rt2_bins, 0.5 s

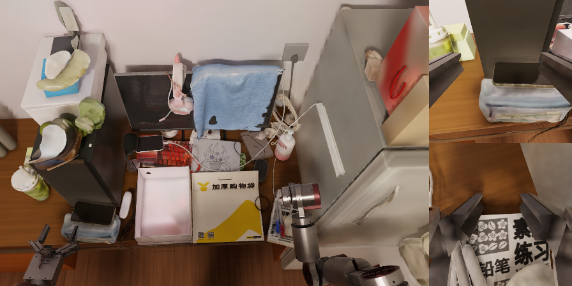R 449 -361 28, 33 -28 -90, -35 -92 16, 44. L 321 459 185, 93 -6 -35, -8 -100 -5, 83. Camera -24 -15 1322, 49 -3 -87, -4 -100 1

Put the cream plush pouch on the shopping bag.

0 130 127 142 128 128 128 114 128 128 128 128 128 128 0
